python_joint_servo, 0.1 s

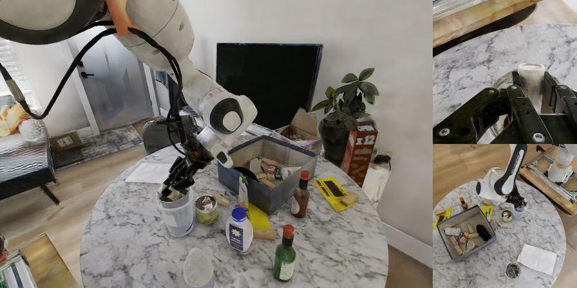R joints -29 34 24 -107 7 91 25, 417 29 178, -70 38 -61, 51 86 -4, 28. Camera 159 -412 578, 66 59 -48, 64 -77 -6
arm.servo_j([-0.506, 0.592, 0.423, -1.869, 0.131, 1.595, 0.434])
arm.gripper.move(0.028)

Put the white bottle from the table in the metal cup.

arm.servo_j([-0.508, 0.586, 0.424, -1.869, 0.133, 1.589, 0.435])
arm.gripper.move(0.005)
